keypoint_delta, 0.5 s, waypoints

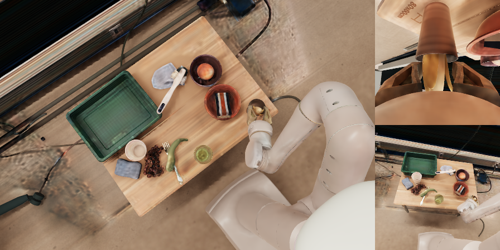R 309 1235 225, 7 58 81, -100 0 9, 67. Camera 1348, 1 99 12, 100 -1 0

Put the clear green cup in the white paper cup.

R474439451493513496483521478
